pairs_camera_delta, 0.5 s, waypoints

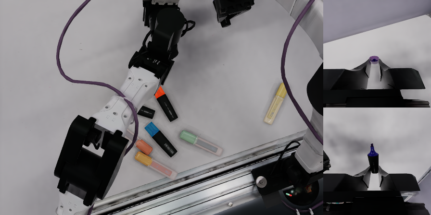R 161 -241 703, -10 -8 99, 96 -26 8, 26. L -15 -289 713, -11 -93 34, 99 -6 13, 26. Camera 734, 0 -14 -99

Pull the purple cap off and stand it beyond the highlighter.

R: position x=+2 y=+6 z=+6 rotation rx=-1.1 ry=+2.0 rz=-1.7 grip=-17 | L: position x=-1 y=+6 z=+37 rotation rx=-6.1 ry=+6.6 rz=-9.3 grip=-17
